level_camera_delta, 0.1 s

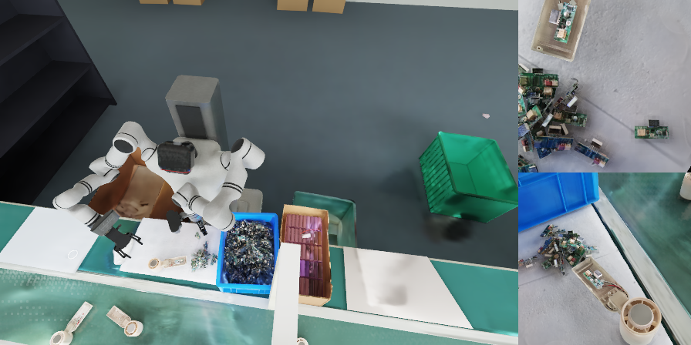R -542 1040 347, 52 81 -28, -47 0 -88, 61. L -271 1096 474, 2 100 6, -44 -4 90, 61. Camera 1197, 0 81 59, 100 0 0

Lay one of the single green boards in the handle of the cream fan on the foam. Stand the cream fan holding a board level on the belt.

R506510495501497500501 L500500500500500500501
